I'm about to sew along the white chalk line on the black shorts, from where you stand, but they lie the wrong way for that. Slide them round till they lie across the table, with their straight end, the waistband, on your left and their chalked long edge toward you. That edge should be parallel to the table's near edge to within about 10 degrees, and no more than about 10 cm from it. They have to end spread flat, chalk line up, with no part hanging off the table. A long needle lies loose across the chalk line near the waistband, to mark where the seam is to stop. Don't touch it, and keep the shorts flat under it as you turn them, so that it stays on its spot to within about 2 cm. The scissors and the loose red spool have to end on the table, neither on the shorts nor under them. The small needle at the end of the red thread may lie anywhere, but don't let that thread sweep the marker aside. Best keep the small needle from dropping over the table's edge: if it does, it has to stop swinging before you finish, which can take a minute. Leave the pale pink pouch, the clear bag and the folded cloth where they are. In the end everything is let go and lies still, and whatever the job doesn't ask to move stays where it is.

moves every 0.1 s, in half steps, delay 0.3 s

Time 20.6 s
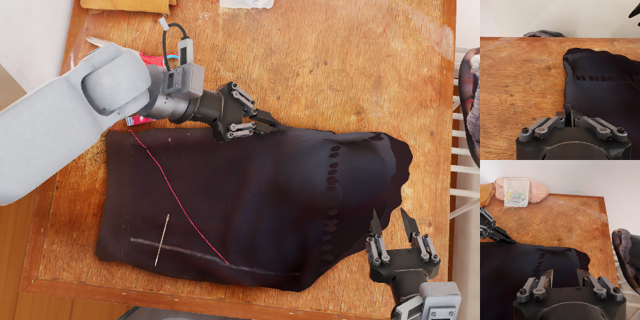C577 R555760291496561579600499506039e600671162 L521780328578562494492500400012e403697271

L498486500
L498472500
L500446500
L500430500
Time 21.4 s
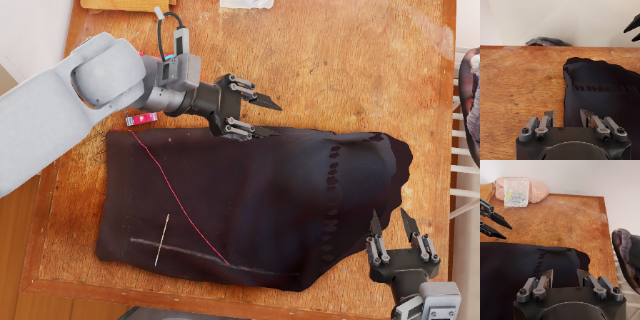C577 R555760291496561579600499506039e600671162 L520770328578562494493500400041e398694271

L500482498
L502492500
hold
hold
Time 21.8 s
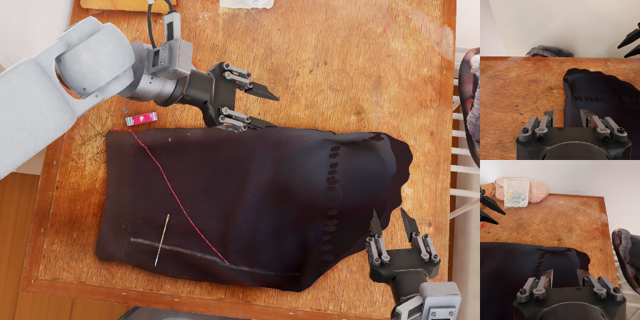C577 R555760291496561579600499506039e600671162 L518760328578562494492500400041e394691272

hold
hold
hold
hold
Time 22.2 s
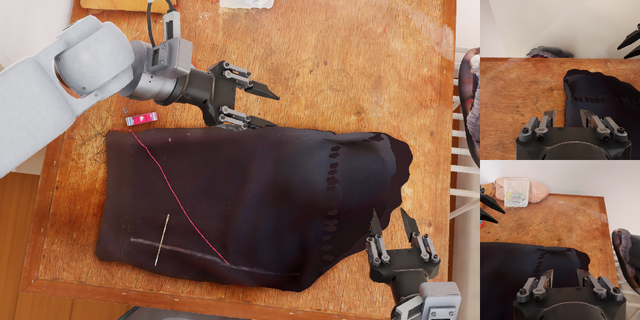C577 R555760291496561579600499506039e600671162 L518759328578562494492500400041e394691272

hold
hold
hold
hold
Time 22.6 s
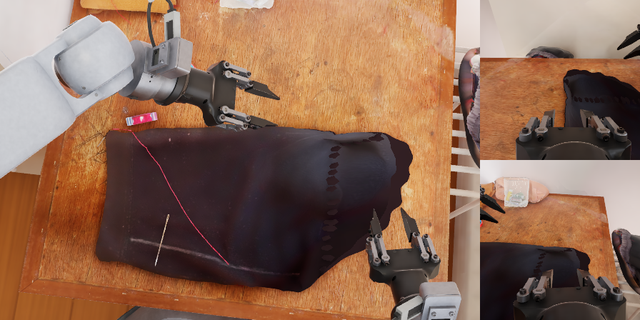C577 R555760291496561579600499506039e600671162 L518759328578562494492500400041e394691272

hold
hold
hold
hold
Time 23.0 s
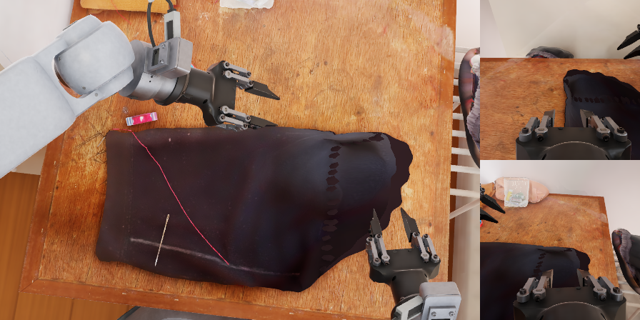C577 R555760291496561579600499506039e600671162 L518759328578562494492500400041e394691272

done
